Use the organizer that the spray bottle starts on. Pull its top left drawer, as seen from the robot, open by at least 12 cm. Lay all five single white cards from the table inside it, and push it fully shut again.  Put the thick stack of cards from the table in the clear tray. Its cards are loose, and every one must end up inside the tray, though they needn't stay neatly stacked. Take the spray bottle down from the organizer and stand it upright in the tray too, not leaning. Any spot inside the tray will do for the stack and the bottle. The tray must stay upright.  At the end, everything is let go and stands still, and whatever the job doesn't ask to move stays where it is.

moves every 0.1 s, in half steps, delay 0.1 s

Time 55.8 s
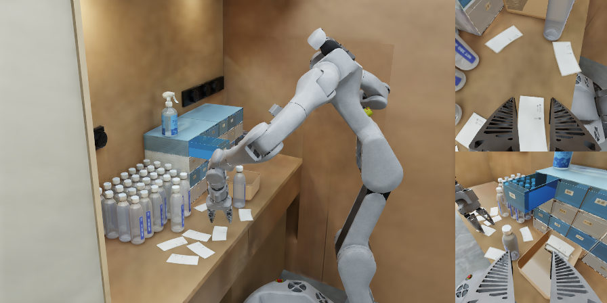C520 R535683769428565478468497595077e665625742 L493740687507587549599502484068e521608590

hold
hold
hold
hold
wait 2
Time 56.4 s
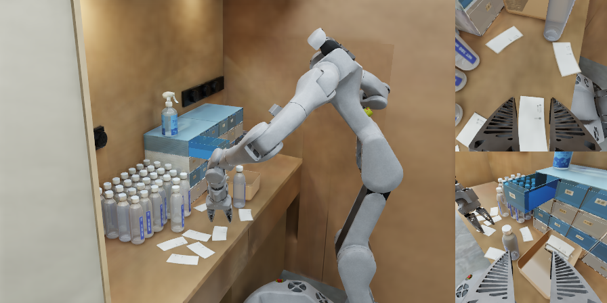C520 R535683769428565478468497595077e665625742 L493739687507587549599501484068e520608590

hold
L501512506500500500495
L502524512500500500495
L504532516
L506534515
L505526503
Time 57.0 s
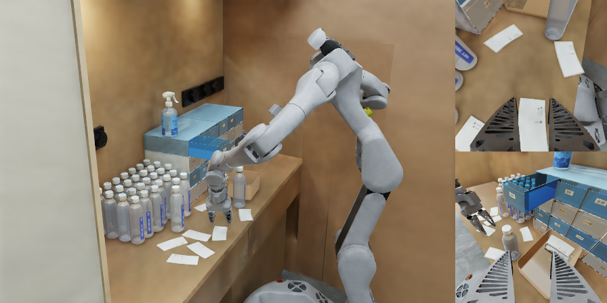C520 R535683769428565478468497595077e665625742 L493744689507587549599501484064e520610592

L503518492
L500514484
L499514480
L500510486500502500495
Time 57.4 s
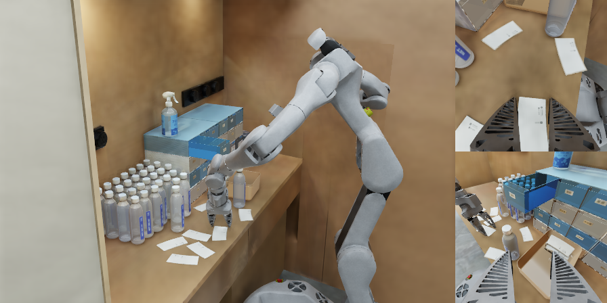C520 R535683769428565478468497595077e665625742 L493746688507587549599501484064e520611593

L503506492500502500495
L501504496
L501504494
L501504496500500500495
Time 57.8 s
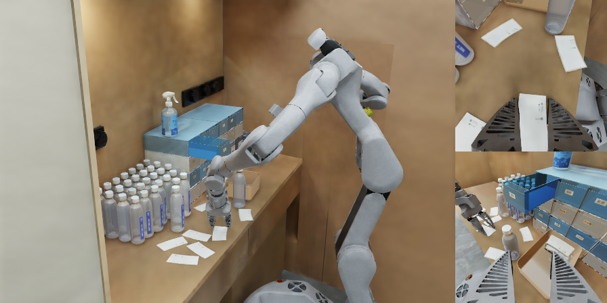C520 R535683769428565478468497595077e665625742 L492746686507587549599501483058e520611592

L503504495500500500495
L503504495500500500491
L503504495500500500494
L504504497
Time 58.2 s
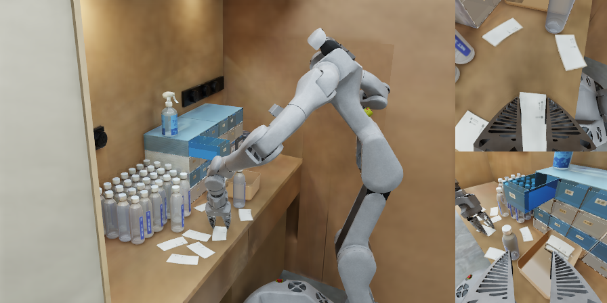C520 R535683769428565478468497595077e665625742 L492746686507587549599501484049e521611592

L504504499
L504494499
L502486500
L500466500
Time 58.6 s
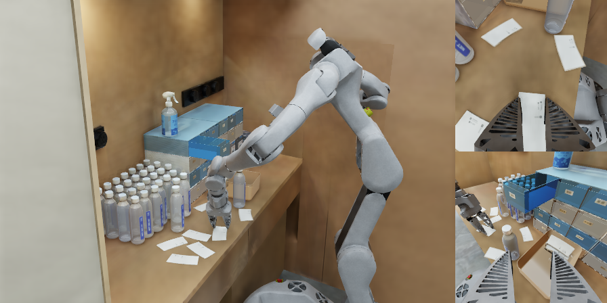C520 R535683769428565478468497595077e665625742 L493746685507587549599501484047e521610591

L498450500
L498464498
L497488496
hold
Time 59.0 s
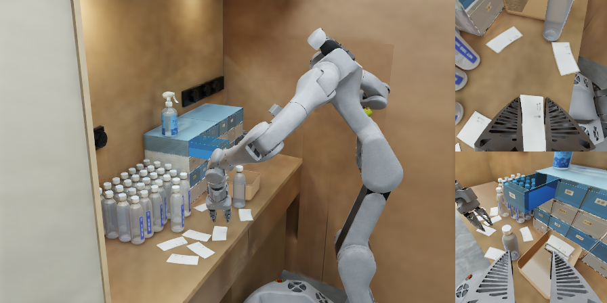C520 R535683769428565478468497595077e665625742 L493739686507587549599501484047e521607589

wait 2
L501514508500500500509
L502528516500500500509
L503538524500500500514
L503540524500502502510
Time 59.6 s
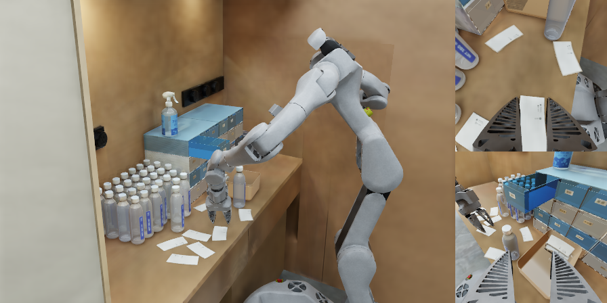C520 R535683769428565478468497595077e665625742 L493742687507587549599501484056e520609591

L503528510500502502506
L503518493
L500514484
L499514480
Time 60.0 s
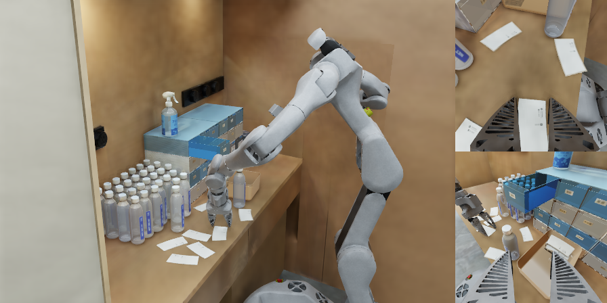C520 R535683769428565478468497595077e665625742 L493746688507587549599502483062e520611593

L500510486500500500496
L501506492
L501504496
L501504496
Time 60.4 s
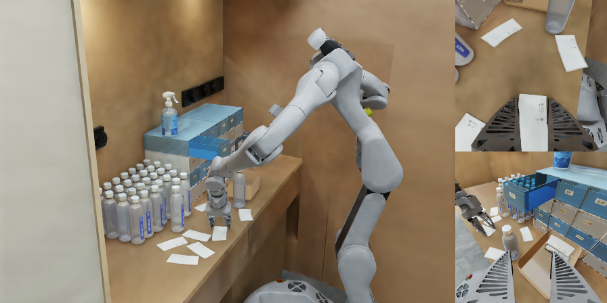C520 R535683769428565478468497595077e665625742 L492747687507587550599502483059e520611593

L501504494498500500495
L501504494498500500495
L501502496500500500491
L501502494500500500493
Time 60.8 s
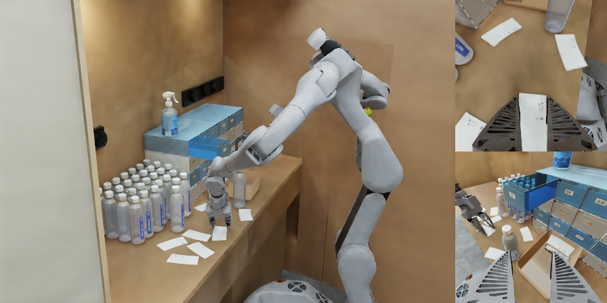C520 R535683769428565478468497595077e665625742 L493747686507587549599502483053e521611593

L501504496
L502504498
L502494498
L502484498
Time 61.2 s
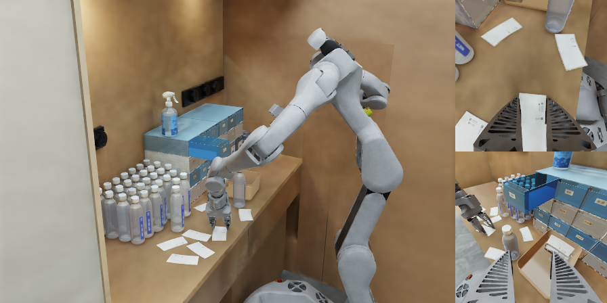C520 R535683769428565478468497595077e665625742 L493747686507587549599502483051e521611592

L500464498
L496446501
L494462501
L496484499e505498493
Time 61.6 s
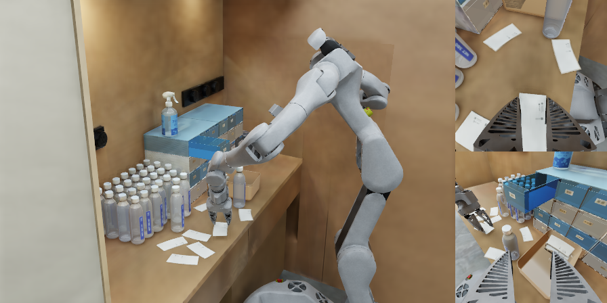C520 R535683769428565478468497595077e665625742 L493741685507587549599502483051e521608589

L498496500
L504502499
L504502499
hold
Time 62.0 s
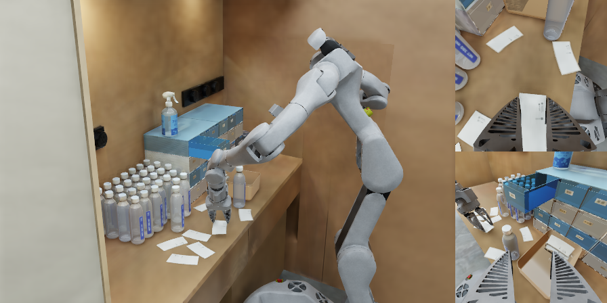C520 R535683769428565478468497595077e665625742 L493739685507587549599502483051e522607588

hold
L497476507500496500500
L492454513502490502500
L474426532505478503500
L466412543505468503500
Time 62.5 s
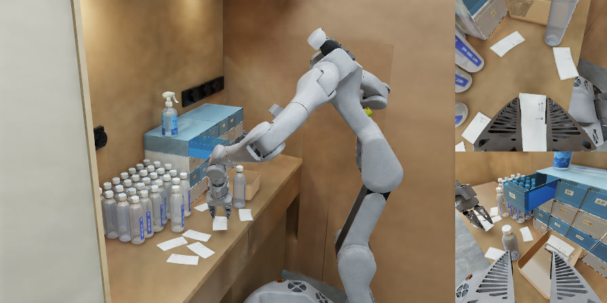C520 R535683769428565478468497595077e665625742 L492733688504586550599502489051e522606587

L463406550505464505500
L468410547505464505500
L474416546507466503500e510520501
L477416550507466503500e507534509
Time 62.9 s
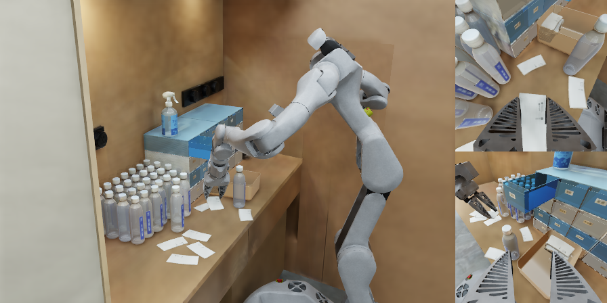C520 R535683769428565478468497595077e665625742 L483713698487584553599506515051e523604585

L487424550506466501500
L486422555506468501500
L480416555506468501500
L478414558507466503500
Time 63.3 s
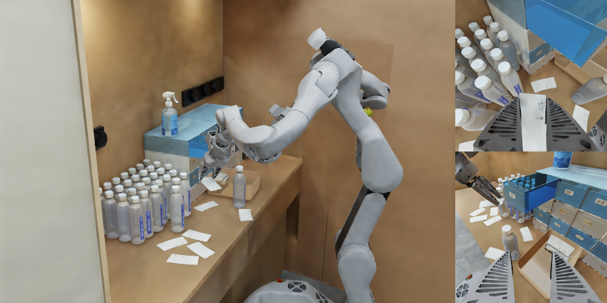C520 R535683769428565478468497595077e665625742 L476695708472581552592506540051e523610589

L474416558507466503500
L472410559507464503500e437444554
L465402562509464505500e394298548
L430376549508458511500
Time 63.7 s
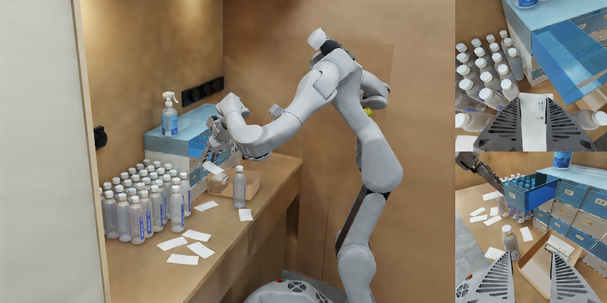C520 R535683769428565478468497595077e665625742 L477683719463580547581504558051e516609601

L410354546510452515500e425176610
L415378527506460515500e459240595
L409368527507456517500e491250621
L427380551509458517500e515288647
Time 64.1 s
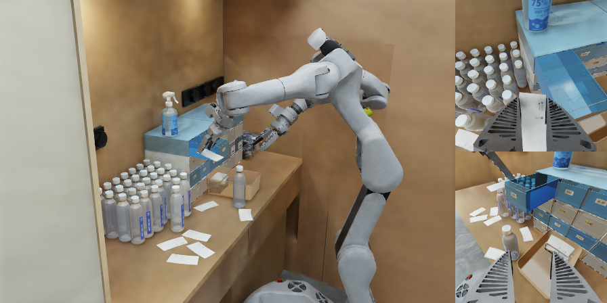C520 R535683769428565478468497595077e665625742 L472671726454579541568502573051e504572615

L448400576509464517500e536344663
L478434574506476513500
L500468573505488507500
L510492571503492504500
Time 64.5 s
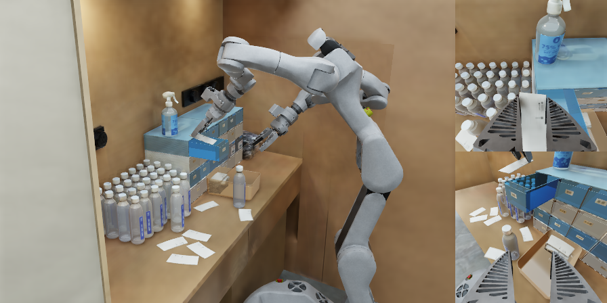C520 R535683769428565478468497595077e665625742 L465657738440573532550503586051e508546641

L515498575500494502500e534486596
L513520565e531500588
L510542557
L509538535
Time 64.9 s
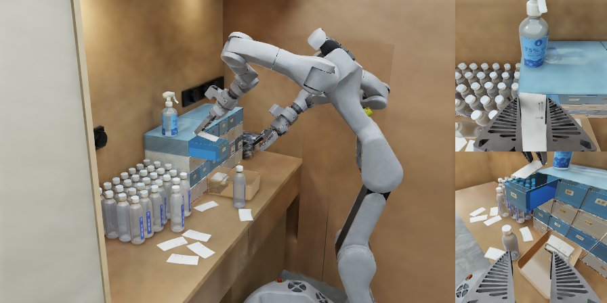C520 R535683769428565478468497595077e665625742 L467659750438573530547504588051e512545656

L509550517
L501562506e514520540
L502558502e518512542
L499532508
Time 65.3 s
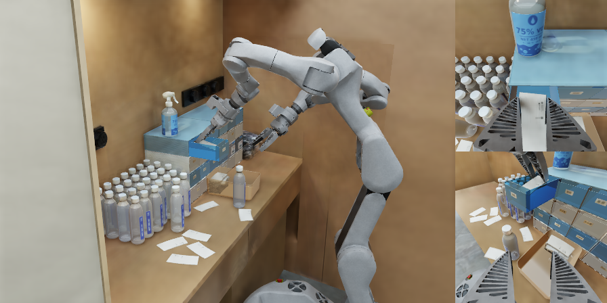C520 R535683769428565478468497595077e665625742 L468671753439573530547504588051e514551664

L497526507
L501518504502498500506
L501506504502498500506
L498498502502500500505
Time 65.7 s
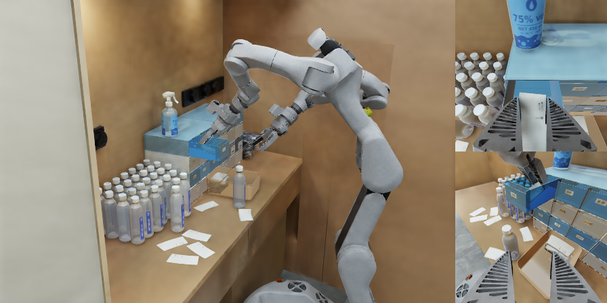C520 R535683769428565478468497595077e665625742 L468676753438573530547503588053e515553667

hold
Le507494507
Le507496509
L498468502
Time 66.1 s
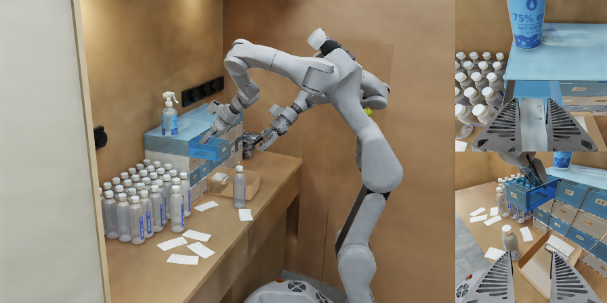C520 R535683769428565478468497595077e665625742 L468676753438573531547503588055e516551667

L500444502
L495430497
L495428493
L495456493
